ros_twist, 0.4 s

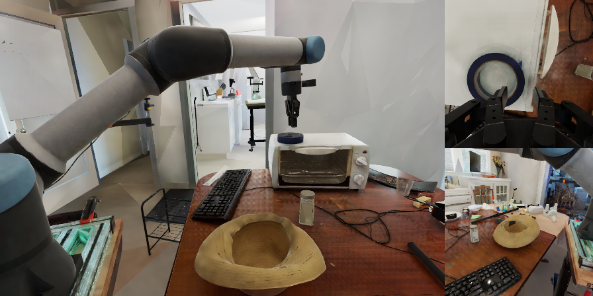R 758 415 293, 4 -5 -100, -29 -96 4, 38. Camera 269 -379 455, 23 93 -28, 97 -25 -5

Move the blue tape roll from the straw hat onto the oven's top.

twist: {linear: {x: 0.001, y: 0.000, z: 0.001}, angular: {x: 0.00, y: 0.00, z: 0.00}}
gripper: {position: 0.038}
